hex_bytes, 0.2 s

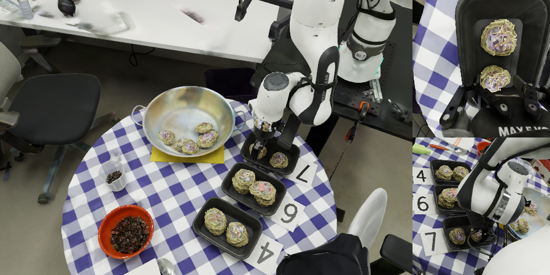R 192 933 639, 0 100 0, -46 0 -89, 73. Camera 958, 0 80 60, 100 0 0

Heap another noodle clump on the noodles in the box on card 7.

7E38026687ED81782B27E
